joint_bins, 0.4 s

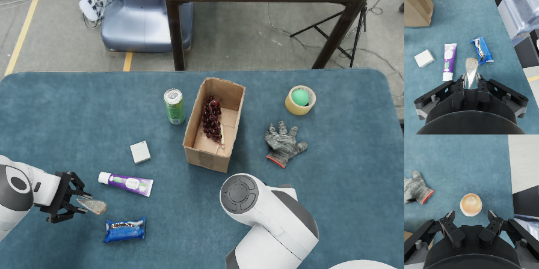R joints -24 -2 42 -157 -35 145 90, 358 -183 91, 2 -36 -93, -100 -7 0, 85. L joints 48 2 -27 -153 -31 139 100, 359 324 90, -5 -40 -92, -99 15 -1, 27. Camera 255 -7 871, 39 2 -92, 6 -100 0

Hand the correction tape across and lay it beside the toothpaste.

124 128 132 129 129 127 127 255 128 144 133 129 131 143 133 1
